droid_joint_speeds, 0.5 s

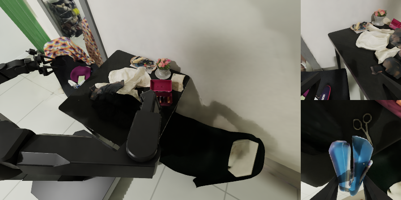R joints -79 63 102 -82 -68 27 68, 421 -426 113, 0 -16 -99, 80 -60 10, 38. L joints -8 -57 -5 118 55 -4 -24, 394 281 208, 81 -47 -34, -50 -87 0, 92. Camera 129 -572 805, 46 25 -85, 48 -88 0

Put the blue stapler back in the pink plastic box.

[-0.09, -0.32, 0.02, 0.56, 0.45, 0.82, -0.49, 0.73, 0.00, 0.00, 0.00, 0.00, 0.00, 0.00, 0.00, 0.07]
